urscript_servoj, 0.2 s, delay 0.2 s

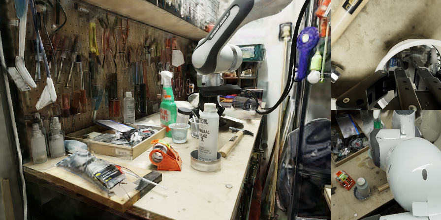R joints -17 23 -12 -111 4 135 20, 539 -299 35, -3 -2 -100, 79 62 -3, 14. Camera 313 492 264, 46 -87 -18, -88 -47 -2
servoj([-0.2987, 0.3971, -0.2134, -1.9426, 0.0701, 2.3507, 0.3542])
rq_move(215)

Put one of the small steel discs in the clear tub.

servoj([-0.2980, 0.3948, -0.2099, -1.9244, 0.1042, 2.3370, 0.3267])
rq_move(254)
